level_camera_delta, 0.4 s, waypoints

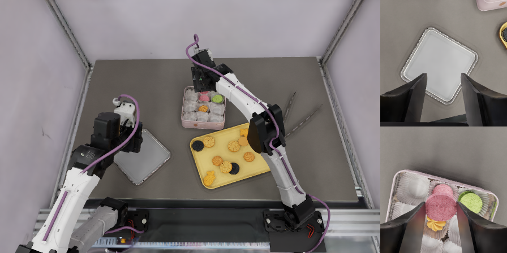R 21 865 682, -11 76 64, 99 0 16, 43. L -225 768 399, 19 66 73, 97 0 -26, 50. Camera 965, -4 87 49, 100 4 0

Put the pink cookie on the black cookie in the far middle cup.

R502521502500500500457 L500501499499501500501
